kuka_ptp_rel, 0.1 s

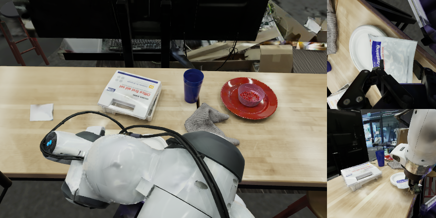R joints 33 -21 52 -156 -18 126 35, 141 308 49, 46 -31 -83, -71 44 -55, 60. Camera -212 1 908, 58 25 -78, 41 -91 0

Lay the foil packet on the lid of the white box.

PTP_REL {A1 0.17, A2 -0.31, A3 -0.23, A4 -0.07, A5 0.13, A6 -0.09, A7 -0.33}
GRIP(60.5)
